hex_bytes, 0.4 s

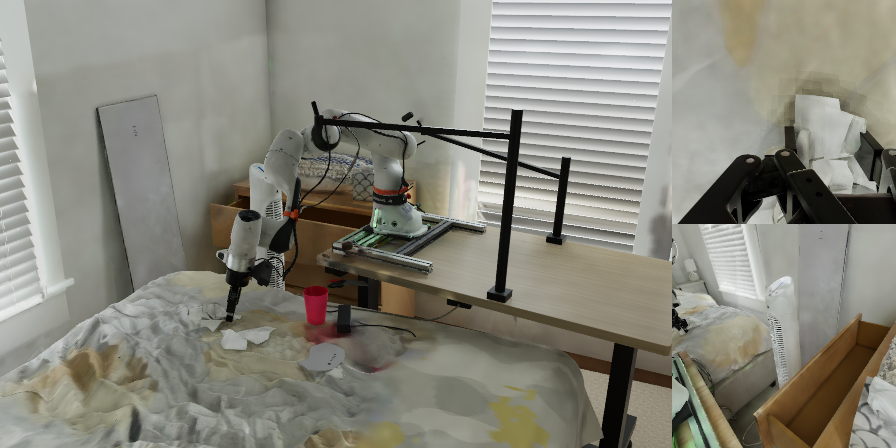R -335 970 1888, -22 98 -2, 2 -1 -100, 47. Camera 1073, 0 33 94, 100 0 0

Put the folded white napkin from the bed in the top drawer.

7F97FD7F87FD8007F6F39
